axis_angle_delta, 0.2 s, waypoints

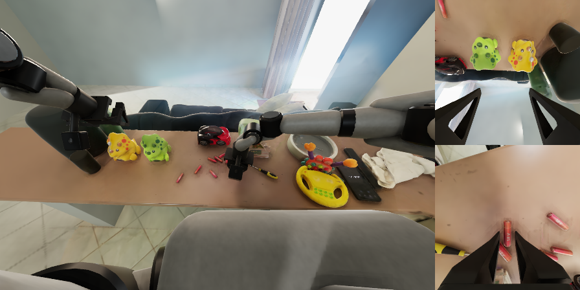R 365 -16 17, -16 5 -99, 26 97 0, 27. L 408 387 228, 46 2 -89, -3 100 1, 90. Base. Camera 64 61 491, 69 -1 -73, 0 -100 0

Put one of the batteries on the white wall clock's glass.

right position: 0.0 0.0 -0.1; gripper: 0.0
left position: 0.0 0.0 -0.1; rotation: 0.64 0.74 -0.19 0.4; gripper: 9.0
base: 0.0 0.0 0.0
